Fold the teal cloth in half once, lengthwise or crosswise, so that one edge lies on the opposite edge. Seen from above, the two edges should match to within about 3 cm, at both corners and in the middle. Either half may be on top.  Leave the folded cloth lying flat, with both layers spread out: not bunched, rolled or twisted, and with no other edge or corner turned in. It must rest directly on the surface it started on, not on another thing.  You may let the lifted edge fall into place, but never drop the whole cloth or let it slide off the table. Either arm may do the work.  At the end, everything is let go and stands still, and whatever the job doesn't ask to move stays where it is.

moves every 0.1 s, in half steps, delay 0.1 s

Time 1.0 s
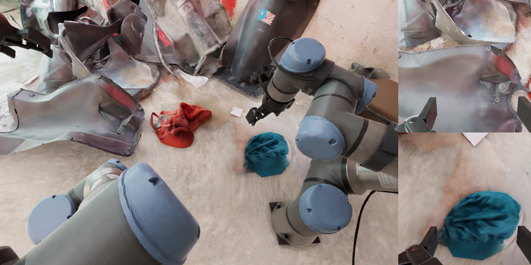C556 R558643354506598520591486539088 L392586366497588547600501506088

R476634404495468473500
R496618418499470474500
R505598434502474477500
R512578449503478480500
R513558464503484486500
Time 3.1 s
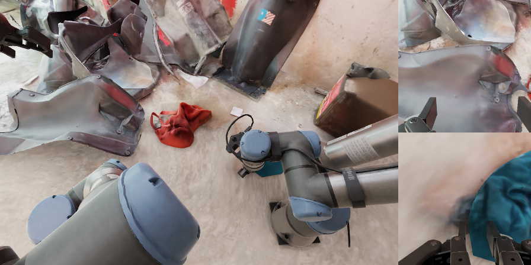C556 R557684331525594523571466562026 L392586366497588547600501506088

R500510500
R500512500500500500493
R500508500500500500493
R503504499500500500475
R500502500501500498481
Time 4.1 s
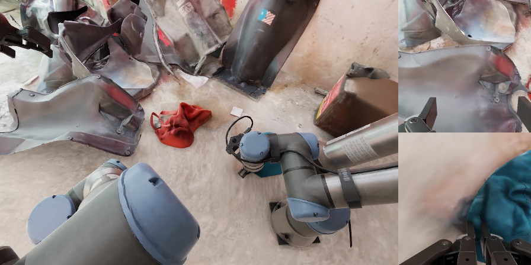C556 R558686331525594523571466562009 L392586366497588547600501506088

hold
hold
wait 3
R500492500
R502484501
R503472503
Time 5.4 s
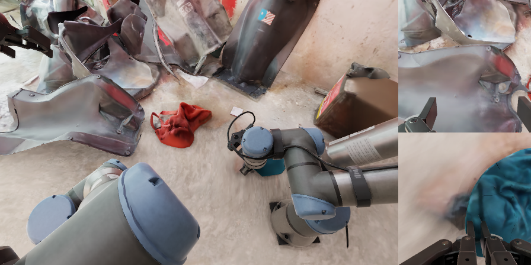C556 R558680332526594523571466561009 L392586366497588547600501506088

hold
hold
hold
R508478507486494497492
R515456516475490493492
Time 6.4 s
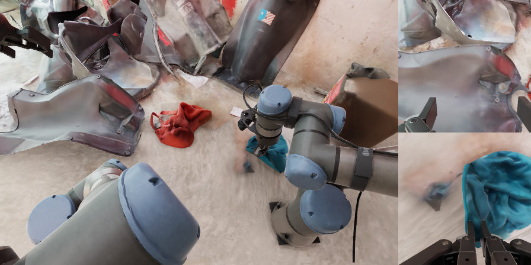C556 R566665340520598505566483573009 L392586366497588547600501505088

R527472531490498511492
R518484521492498505492
R517484523493498508492
R517484523493498508492
R515488518495500507492
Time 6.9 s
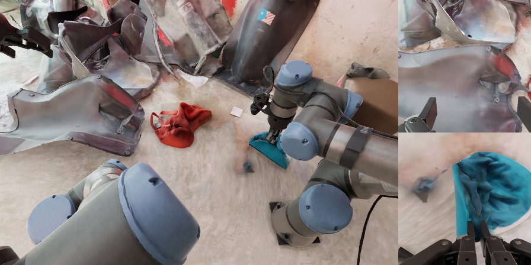C556 R572659347513599497565494575009 L392586366497588547600501505088

R515492518494500504492
R516496521494500504492
R521496525493498506492
R521496525495498507492
R521496525495498507492
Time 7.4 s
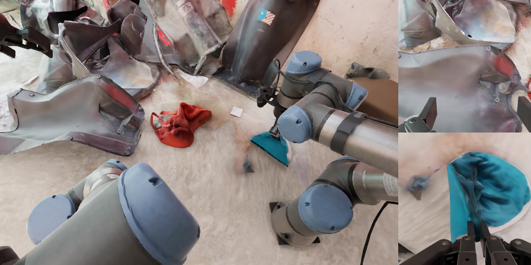C556 R576658351509599492565500576009 L392586366497588547600501505088

R515498518
R513504518499498504492
R515510518501496503492
R519514524
R516512519499496502492
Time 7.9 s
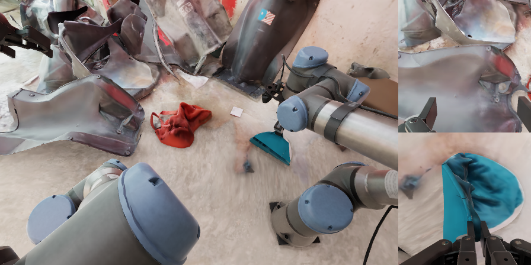C556 R580658356506599491563504577009 L392586366497588547600501505088

R515516516499496502492
R515518516500496504492
R516522519502496505492
R515520512
R513520511502496501492
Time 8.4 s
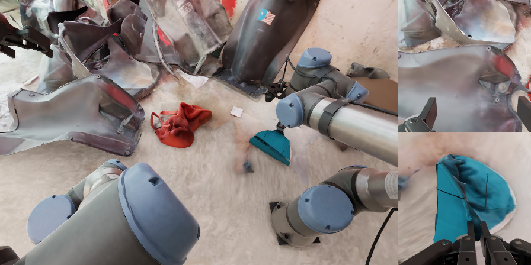C556 R583662360503600492561505579009 L392586366497588547600501505088

R514518509503498503492
R515522512
R513522511503498503492
R514524514501498503492
R518524515503498503492
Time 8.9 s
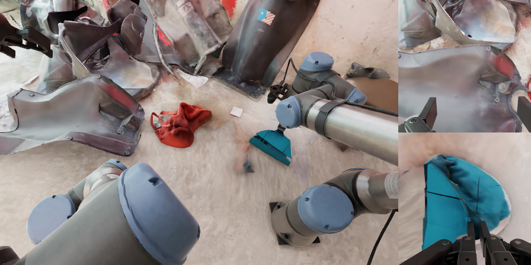C556 R586666363501600494559504581009 L392586366497588547600501505088

R520524516502498505492
R514518509
R515514512496500505492
R516512514493500508492
R522514521490500509492
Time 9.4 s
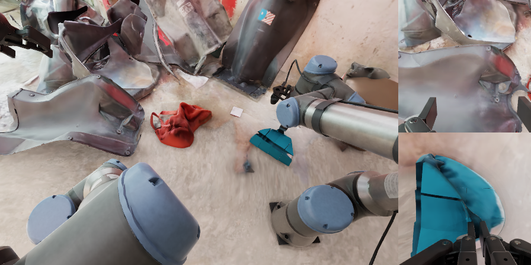C556 R589670366497600495558506581008 L392586366497588547600501505088

R519512518490500509492
R519514518490500509492
R516514519490500511492
R518516521489500513492
R515514518490502511492
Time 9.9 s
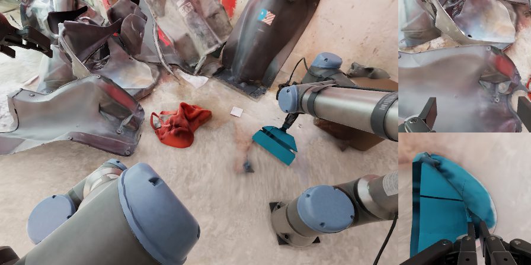C556 R593673370490599487557517580008 L392586366497588547600501506088

R514516514490502509492
R510516512493500506492
R510518512493500506492
R510518512493500506492
R508516512496500505492
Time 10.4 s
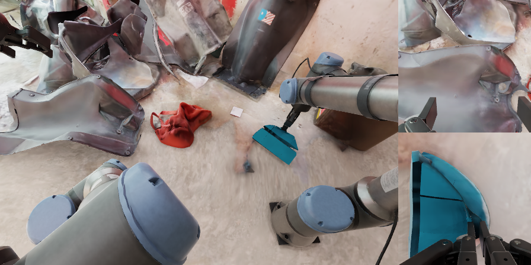C556 R596677373483597480556526579008 L392586366497588547600501505088

R507514509
R504512506
R505514504
R501510503499502502520
R502506501499502502520
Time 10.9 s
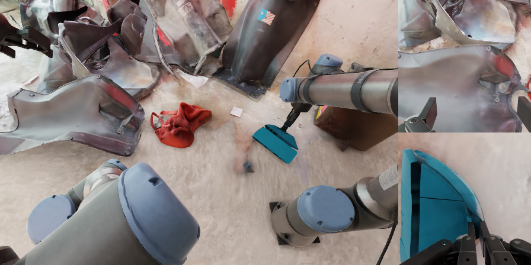C556 R597680375482596479555528579008 L392586366497588547600501506088

R500500500499500502520
R502500501500500500509
R499500502
hold
hold
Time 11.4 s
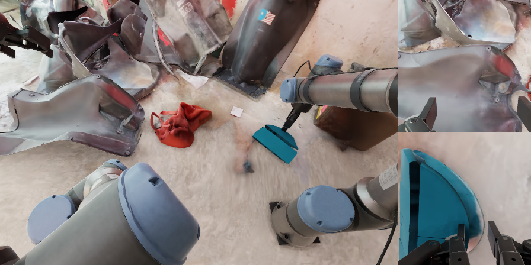C556 R597680375481596479556528578028 L392586366497588547600501506088

hold
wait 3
R503488503500500500508
R505476504500500500508
R509452510500500500531
R513436511500500500524
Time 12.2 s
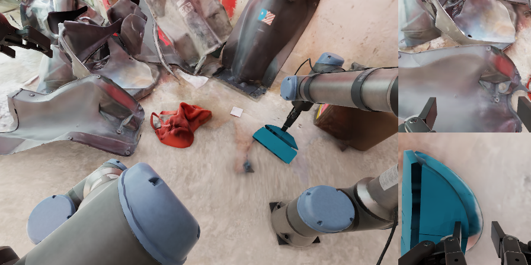C556 R598678375481596479556528578037 L392586366497588547600501506088

R502410501507506492540
R487398482514512484536
R469392467519518477525
R467400462518518479513
R472424466511512487500
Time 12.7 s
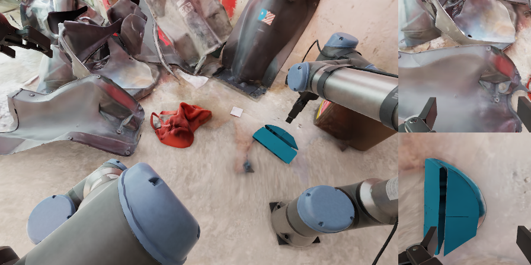C556 R596657373489599488563516576087 L392586366497588547600501506088

R482444474504504495500
R492474486
R495488496
hold
hold
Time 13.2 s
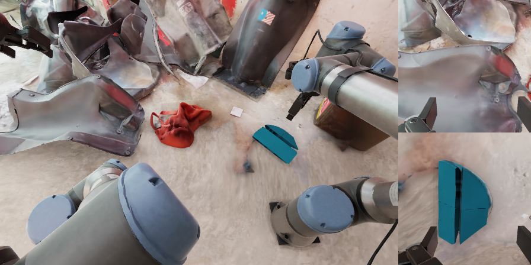C556 R592648369493599491566511574088 L392586366497588547600501506088

hold
hold
hold
hold
hold
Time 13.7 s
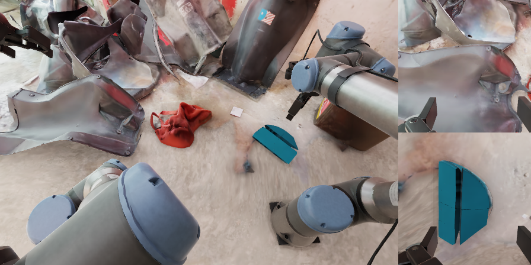C556 R592648369493599491566511574088 L392586366497588547600501506088

hold
hold
hold
hold
hold
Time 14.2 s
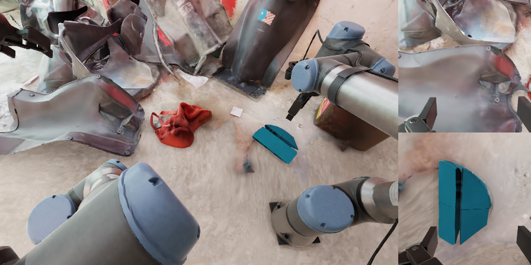C556 R592648369493599491566511574088 L392586366497588547600501506088

done
